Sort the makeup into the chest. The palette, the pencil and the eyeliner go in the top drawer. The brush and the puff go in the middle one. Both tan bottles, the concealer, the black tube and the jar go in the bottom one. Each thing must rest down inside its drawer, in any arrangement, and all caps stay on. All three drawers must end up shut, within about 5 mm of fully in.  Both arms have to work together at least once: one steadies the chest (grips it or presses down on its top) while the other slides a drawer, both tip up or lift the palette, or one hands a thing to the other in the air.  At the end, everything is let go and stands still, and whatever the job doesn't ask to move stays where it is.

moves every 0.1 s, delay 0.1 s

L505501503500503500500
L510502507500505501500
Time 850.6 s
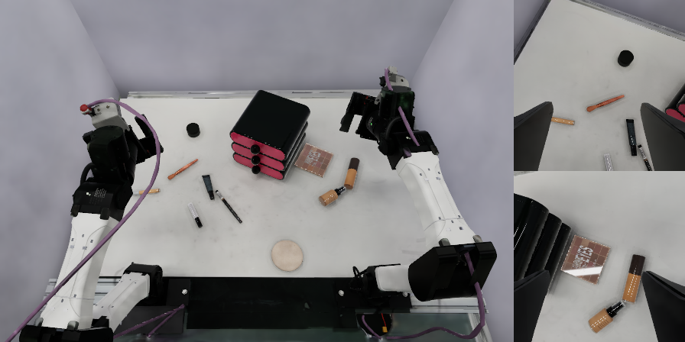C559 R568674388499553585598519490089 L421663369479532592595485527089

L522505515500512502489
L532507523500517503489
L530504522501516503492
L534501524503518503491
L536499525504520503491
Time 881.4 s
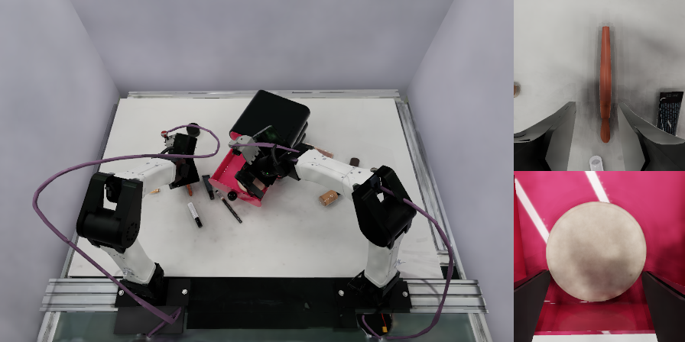C559 R496721369447580529548499588088 L435737379477584549594506535043

R512454493 L502508514506502498500
R508451494 L503506511505502499500
R507448494502505502500 L503507508504502499500
R511453491502510502500 L502508505503502499500
R520463486502518500500 L502508503
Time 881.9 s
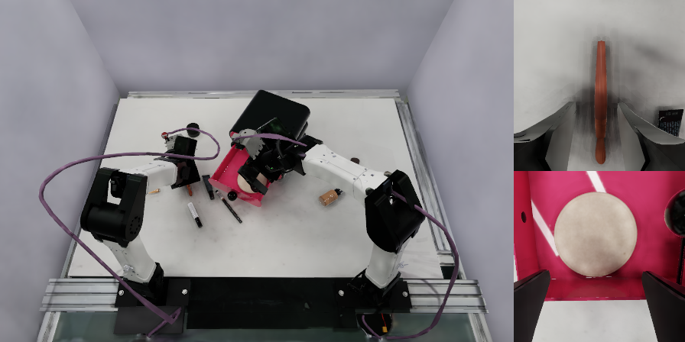C559 R499712367448580529548500587088 L435740382477582553593503536043

R525469485502524500500 L502508501
R534480491502529500491 L501508499499502500460
R540492494501531500491 L501508498498502500460
R544501505500530500487 L501508497498502500469
R546504515501529500493 L500508496498502501491
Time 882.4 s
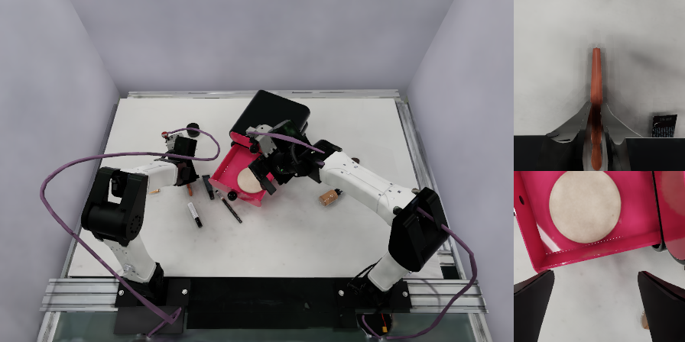C559 R509705363456579541568499574079 L436740383478580555593501536010

R541501523503526501495 L500507496498502501491
R540501526504524502493 L500507496498502501491
R538500526505522503493 L500507495497502500491
R539500527505522503495 L500507495
R528496522506517503500 L500507494497501500491
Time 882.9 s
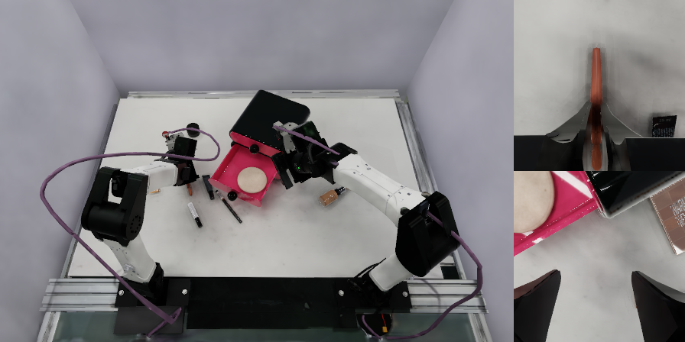C559 R525710369469581550585500553067 L436740384478580556594501534010

R527496522506516502493 L501500494497500500491
R529497523506517502493 L501494494497500500491
R537500527505519502495 L502487493497500500491
R530498522505517502500 L501487493497500500491
R529501525504517501495 L503478494
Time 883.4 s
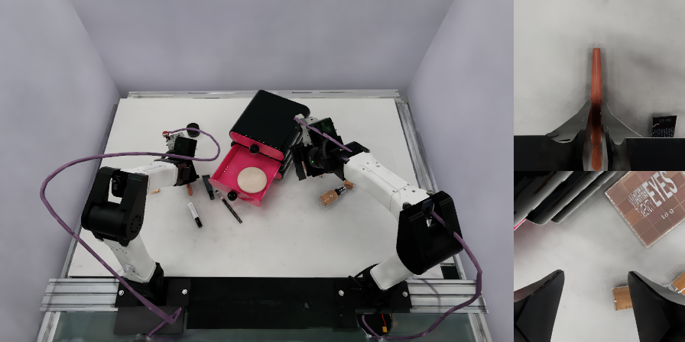C559 R537713376478580556593501536060 L436740384479580556594501534010

R526505527502517501495 L505468495
R530509532501518501500 L508460497
R533512539499520501500 L509455502
R529508545500521501500 L510451508505499498491
R522501548501519501500 L511450512507499497491
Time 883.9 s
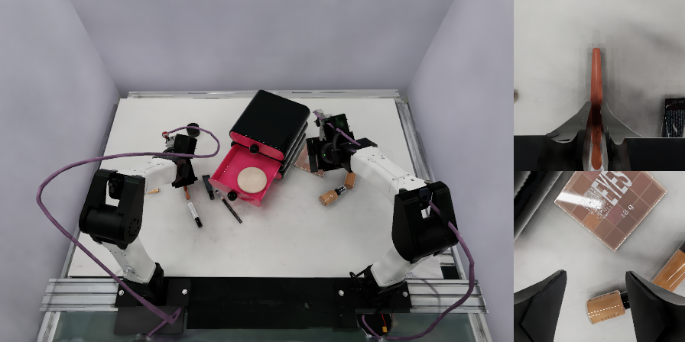C559 R549719384488582556598502518056 L435737379477584548594507533010

R515496539503515501500 L510455512508499497491
R514496533502514501500 L509461512508499497491
R513497527501513500500 L509466512509499497491
R512496528501512500500 L509468513509499497491
R512498523499511499500 L509467515510498497491
